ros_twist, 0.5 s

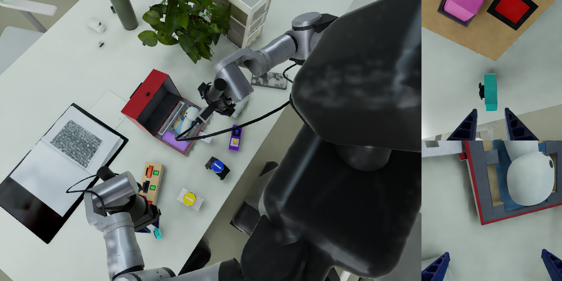R 365 -126 87, 25 5 -97, 97 -8 24, 93. L 280 377 65, -36 20 -91, -49 -87 1, 30. Camera 154 190 918, 15 -22 -96, -83 -56 0

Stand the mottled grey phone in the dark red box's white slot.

right_twist: {linear: {x: -0.122, y: -0.254, z: -0.002}, angular: {x: 0.07, y: 0.23, z: -0.91}}
right_gripper: {position: 0.094}
left_twist: {linear: {x: 0.000, y: 0.000, z: 0.000}, angular: {x: 0.00, y: 0.00, z: 0.00}}
left_gripper: {position: 0.030}
